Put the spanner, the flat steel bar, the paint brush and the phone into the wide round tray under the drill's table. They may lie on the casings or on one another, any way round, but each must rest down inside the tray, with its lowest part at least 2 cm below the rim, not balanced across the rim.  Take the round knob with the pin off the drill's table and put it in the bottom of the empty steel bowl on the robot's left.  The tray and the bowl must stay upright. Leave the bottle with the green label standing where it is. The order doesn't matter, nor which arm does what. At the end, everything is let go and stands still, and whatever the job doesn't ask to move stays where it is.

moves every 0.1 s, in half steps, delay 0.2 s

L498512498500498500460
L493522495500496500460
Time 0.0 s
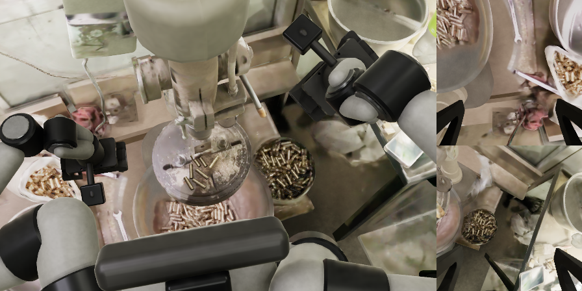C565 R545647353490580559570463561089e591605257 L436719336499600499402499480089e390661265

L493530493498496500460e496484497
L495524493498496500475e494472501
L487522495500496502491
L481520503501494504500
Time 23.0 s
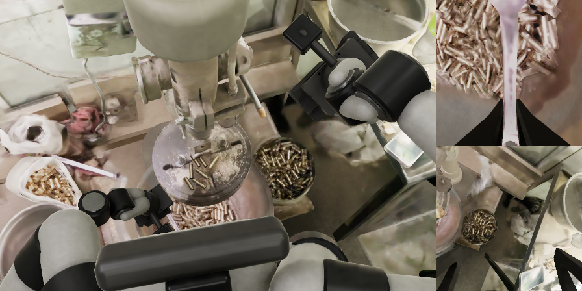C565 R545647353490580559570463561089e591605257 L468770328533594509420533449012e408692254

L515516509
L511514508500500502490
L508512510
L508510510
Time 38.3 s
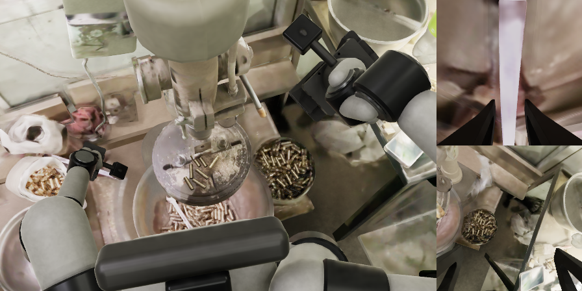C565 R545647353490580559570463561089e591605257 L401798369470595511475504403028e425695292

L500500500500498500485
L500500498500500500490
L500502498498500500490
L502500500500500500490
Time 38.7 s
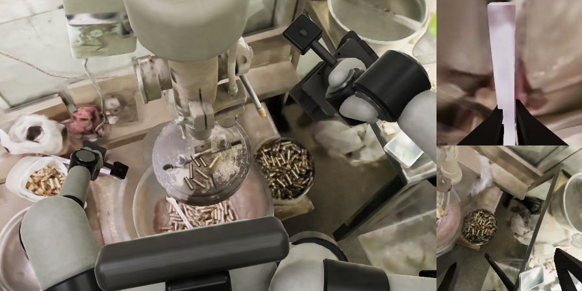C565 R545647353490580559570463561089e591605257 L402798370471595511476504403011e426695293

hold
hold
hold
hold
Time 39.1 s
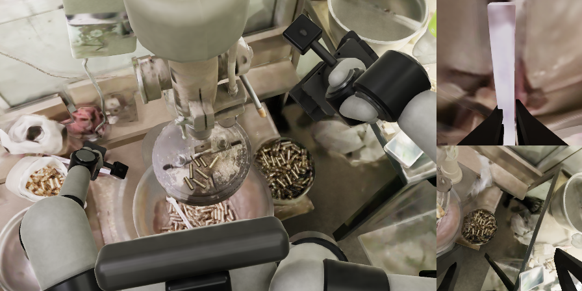C565 R545647353490580559570463561089e591605257 L402798370471595512476504403011e426695293

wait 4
L503480496
L507460495
L511436486500502500490
L511426474498506500490
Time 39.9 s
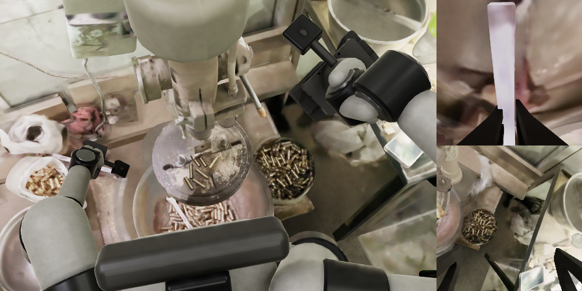C565 R545647353490580559570463561089e591605257 L404794371472595512474505403011e422695288

L521418461499516496490
L530416451502522490490
L535426443502530488490
L536436440502532488490
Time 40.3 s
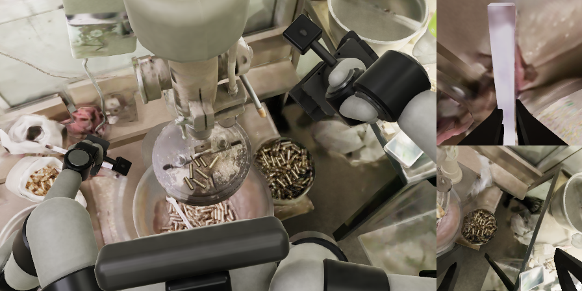C565 R545647353490580559570463561089e591605257 L411775367478596518465509407011e411691275

L540452438503532486490
L540454447505534487490
L527468462504524491490
L515482476503516494490
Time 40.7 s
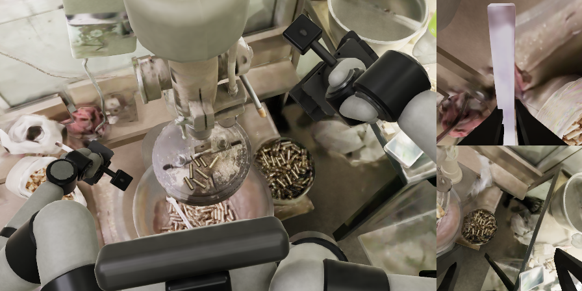C565 R545647353490580559570463561089e591605257 L421764355493597524445516418011e400682264

L511488484503512494490
L517484485503512494490
L517486485503512494490
L514488488503510494490
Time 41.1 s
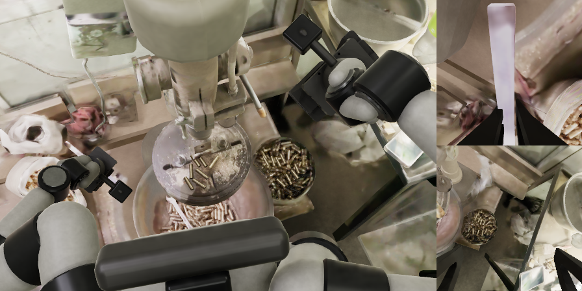C565 R545647353490580559570463561089e591605257 L425761351500597526437520425011e396675261

L514490488503510494490
L517490487503510494490
L521488486503512494490
L519490483503512494490
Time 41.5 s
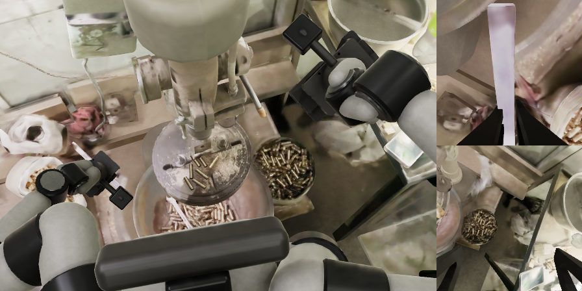C565 R545647353490580559570463561089e591605257 L428759348505596527433523429011e394672260

L521490484503512494490
L517492485503510494490
L519494485503510494490
L519496483503512494490
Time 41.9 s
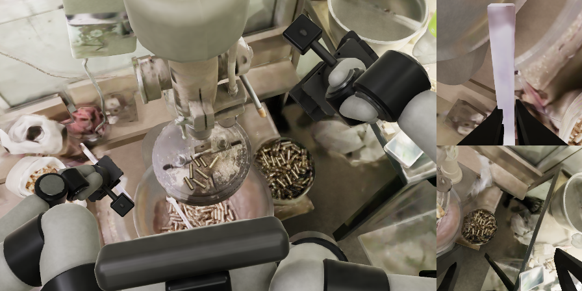C565 R545647353490580559570463561089e591605257 L433757345510595528429527435011e393669259

L524494482503512494490
L524494482503512494490
L524494482503514494490
L521496484503512494490
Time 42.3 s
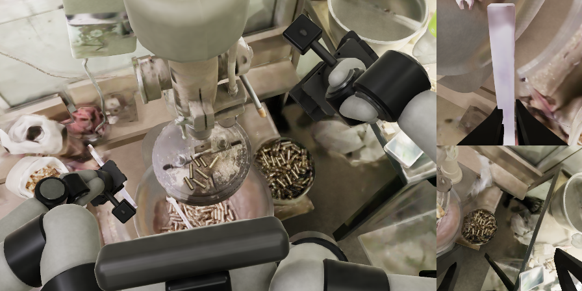C565 R545647353490580559570463561089e591605257 L438755341517594529425532442011e392666258

L521496484503512494490e497482506
L524498482501512494490e497484507
L521496486501512494490
L510488502507510497490
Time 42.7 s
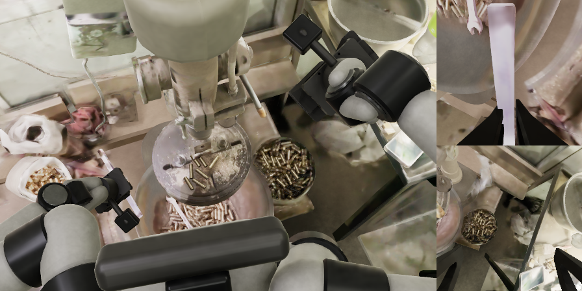C565 R545647353490580559570463561089e591605257 L445756334525593526422536449011e391664258

L518492491505512495490
L525494486505512495490
L525498484503512494490
L526500480501512494490
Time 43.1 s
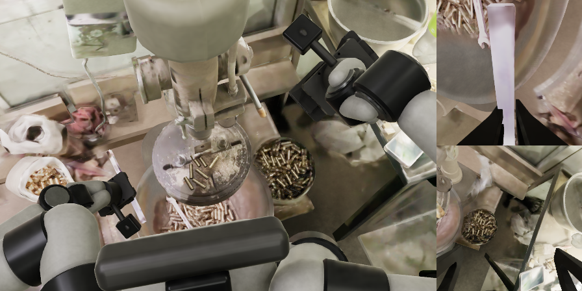C565 R545647353490580559570463561089e591605257 L447754335529591529419539457011e391663258

L526502480501512494490e501494506
L530500483503512493490e501494506
L522498492505510495490
L509496504507510497490
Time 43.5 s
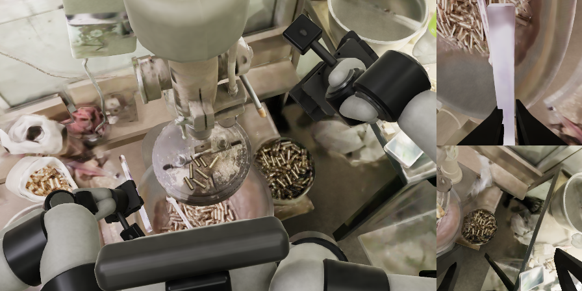C565 R545647353490580559570463561089e591605257 L454755328536590525418543463011e391663258

L513498498503506496490
L517502495503506496490
L522506492503508496490
L530506489501510494490
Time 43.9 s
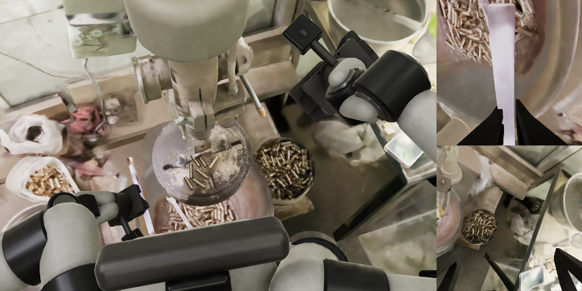C565 R545647353490580559570463561089e591605257 L456754327538589525416545469011e391663258

L533506488501510492490e506510509
L530508489501510494490e506508511
L521506494503510496490
L517500509507508497490
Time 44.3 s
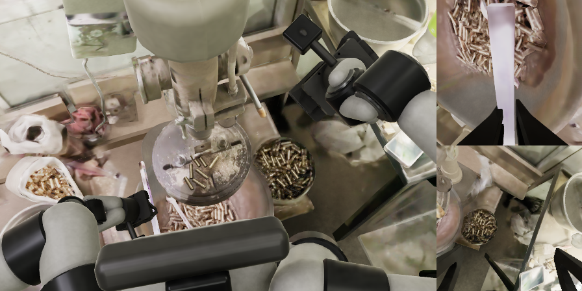C565 R545647353490580559570463561089e591605257 L464756321545587520416549475011e392665258

L523512498501508496490
L525520498500506498490
L525522498500504500490
L523522498498504500490
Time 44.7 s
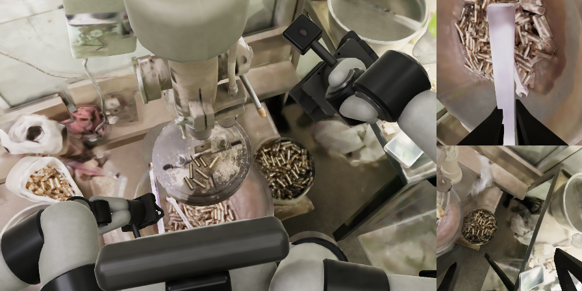C565 R545647353490580559570463561089e591605257 L467757323547586521416550482011e394669259

L523524496496506499490e514524513
L523524498e514524515
L522520502500506500490
L512514512
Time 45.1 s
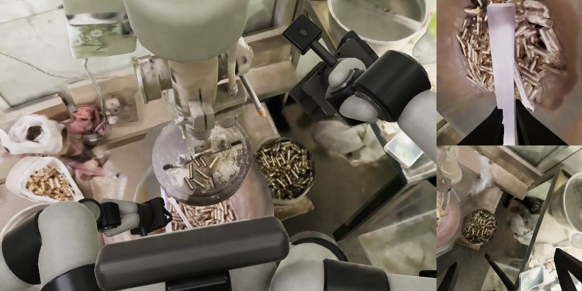C565 R545647353490580559570463561089e591605257 L473762320548586516416551483011e396674260

L515518509500502502490
L517522507497500504490
L523524506495500503490
L523524506
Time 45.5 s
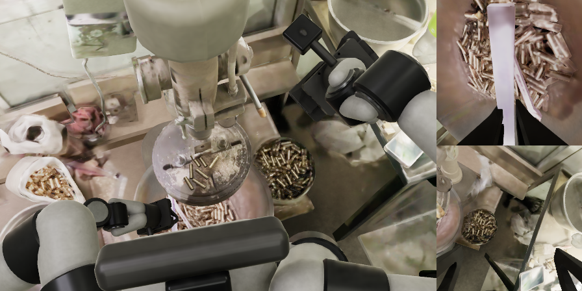C565 R545647353490580559570463561089e591605257 L475765322547587516415550485011e399678261

L523524508497502504490
L521524508
L523522506497500504490
L519520508
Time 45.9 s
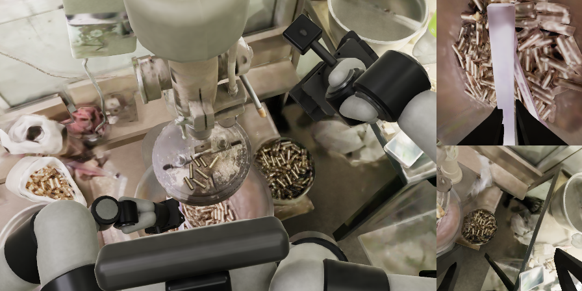C565 R545647353490580559570463561089e591605257 L480769323546588514413547484011e402684263

L518518503498500502490
L516518503
L516518501
L514516503498500502490
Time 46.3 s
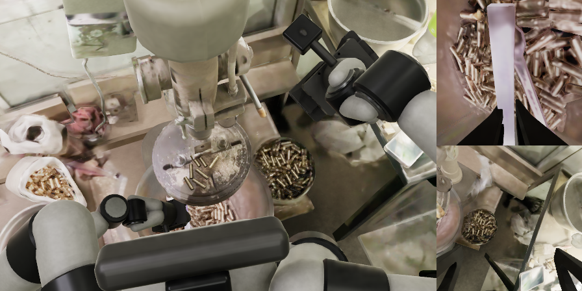C565 R545647353490580559570463561089e591605257 L482772324544589514413546484011e405687264

L514514501
L512514500
L512512500500500502490
L511512498
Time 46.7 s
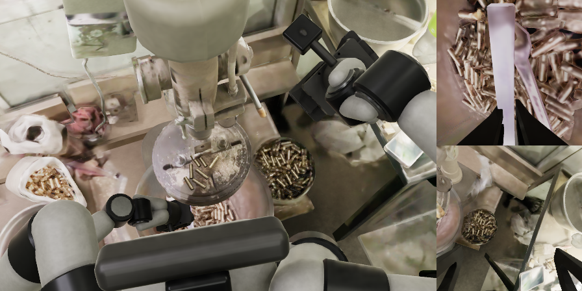C565 R545647353490580559570463561089e591605257 L484774325543589513412545484011e407690265

L511510498
L508512501
L508512501498500502490
L510512502
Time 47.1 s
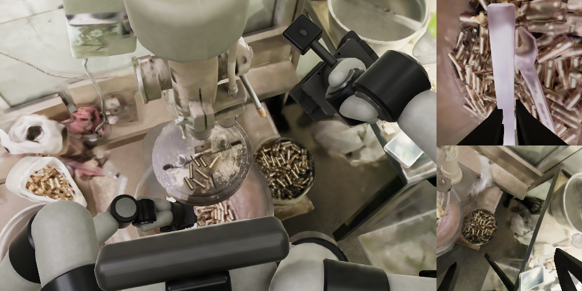C565 R545647353490580559570463561089e591605257 L486776325543589513412544484011e409691265

L510510500
L510510500
L510510500500500502490
L510512500
